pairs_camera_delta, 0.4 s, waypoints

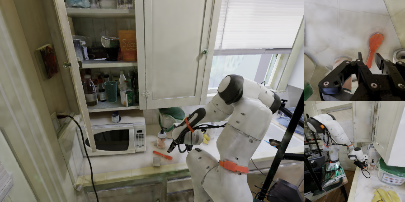R 130 352 1075, -35 75 56, -47 38 -80, 35. Camera 824, 0 -91 -41

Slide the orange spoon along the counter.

position x=-14 y=+8 z=-7 rotation rx=-0.4 ry=-1.8 rz=+1.5 grip=+1
